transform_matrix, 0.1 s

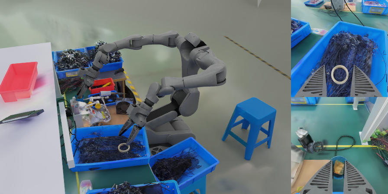R 810 -147 63, 59 -1 -81, -1 -100 0, 34. L 632 436 95, 64 13 -76, 21 -98 0, 81. Camera 886 1480 1111, -28 -77 -56, -94 34 0
right matrix: 0.809 -0.013 0.588 0.810 -0.011 -1.000 -0.008 -0.147 0.588 0.000 -0.809 0.063; gripper: 0.034
left matrix: 0.739 0.207 0.641 0.632 0.158 -0.978 0.134 0.436 0.655 0.003 -0.756 0.095; gripper: 0.081

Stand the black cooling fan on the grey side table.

right matrix: 0.809 -0.019 0.587 0.810 -0.012 -1.000 -0.016 -0.148 0.588 0.006 -0.809 0.059; gripper: 0.039
left matrix: 0.739 0.206 0.641 0.632 0.158 -0.978 0.133 0.436 0.655 0.003 -0.756 0.095; gripper: 0.082
